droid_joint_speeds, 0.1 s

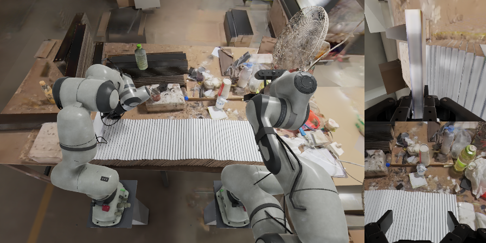R joints -4 -63 -7 -160 -2 126 -10, 351 -388 538, 49 0 -87, 1 -100 0, 88. L joints -9 31 -2 -123 55 105 -55, 449 446 203, -23 84 -50, -7 -52 -85, 16. Camera -191 -33 1255, 51 -1 -86, 0 -100 2

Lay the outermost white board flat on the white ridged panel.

[0.00, 0.00, 0.00, 0.00, 0.00, 0.00, 0.00, 0.00, -0.34, 0.10, -0.19, -0.03, -0.26, -0.30, -0.34, 1.00]
